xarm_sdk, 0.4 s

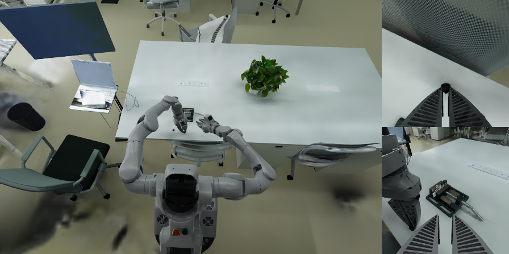R 574 -78 151, 60 50 -62, 64 -77 -1, 24. L 549 38 35, -8 -14 -99, -44 89 -9, 10. Camera -189 -41 1448, 48 1 -88, 4 -100 1
right.set_servo_cartesian([574.1, -78.0, 150.7, -179.4, -51.7, 39.0])
right.set_gripper_position(173)
left.set_servo_cartesian([549.0, 38.0, 35.4, -174.5, -7.7, -154.5])
left.set_gripper_position(72)

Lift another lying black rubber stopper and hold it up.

right.set_servo_cartesian([574.1, -78.0, 150.6, -179.3, -51.7, 38.8])
right.set_gripper_position(172)
left.set_servo_cartesian([558.5, 47.4, 73.3, -170.9, -12.5, -146.0])
left.set_gripper_position(44)
